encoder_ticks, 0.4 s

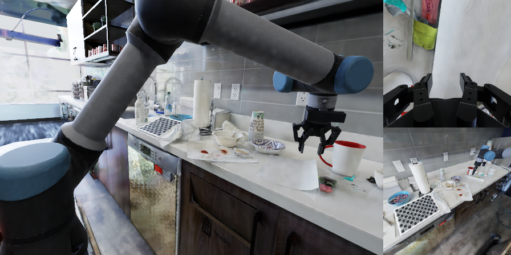R joints -210 -55 72 -114 -81 121, 733 -225 89, 18 8 -98, -50 87 -2, 45. Camera 18 -437 287, 62 75 -22, 77 -63 4
-342,1425,2865,756,1124,3421,45

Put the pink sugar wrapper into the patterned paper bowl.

-501,1288,3127,572,1205,3493,45
